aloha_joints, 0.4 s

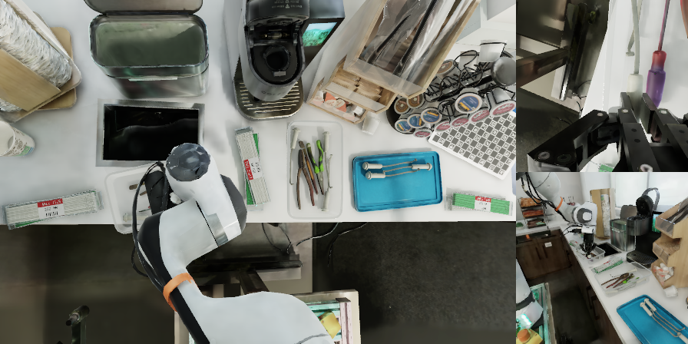R joints 17 7 9 -130 2 124 101, 415 219 63, -23 -5 -97, 94 24 -24, 15. Camera 447 205 891, 6 -16 -98, -2 -99 16
[0.301, 0.124, 0.158, -2.263, 0.031, 2.170, 1.760, 0.17]

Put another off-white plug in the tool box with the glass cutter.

[0.298, 0.168, 0.150, -2.254, 0.025, 2.200, 1.782, 0.00]
